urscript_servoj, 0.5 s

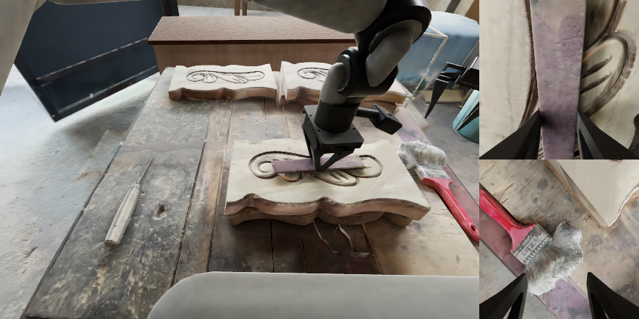R joints -94 50 -98 -46 38 -66 -95, 442 -336 134, -23 20 -95, 67 75 0, 53. L joints -106 9 -84 -95 79 68 -25, 371 -88 85, -1 0 -100, -99 -11 1, 30. Torso joints 479. Base. Camera 63 57 407, 69 1 -72, 2 -100 1
servoj([-1.6330, 0.8698, -1.7104, -0.8061, 0.6567, -1.1594, -1.6521]) # right
rq_move(106) # right
servoj([-1.8451, 0.1517, -1.4698, -1.6607, 1.3767, 1.1900, -0.4338]) # left
rq_move(169) # left
set_torso([0.479])
set_base([0.000, 0.000, 0.0000])

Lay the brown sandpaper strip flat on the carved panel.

rq_move(103) # right
servoj([-1.8399, 0.1432, -1.4761, -1.6522, 1.3796, 1.1809, -0.4225]) # left
rq_move(185) # left
set_base([0.000, 0.000, 0.0001])
